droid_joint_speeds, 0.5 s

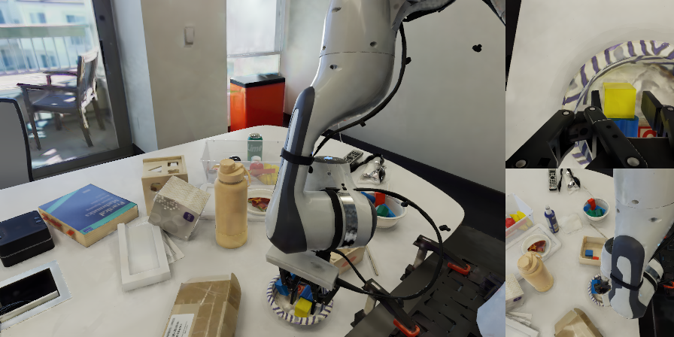R joints -2 45 21 -146 45 191 41, 339 108 35, -5 12 -99, 96 28 -2, 44. Camera 44 529 639, 66 -59 -47, -65 -76 2

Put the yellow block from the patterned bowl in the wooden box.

[0.00, 0.00, 0.00, 0.00, 0.00, 0.00, 0.01, 1.00]
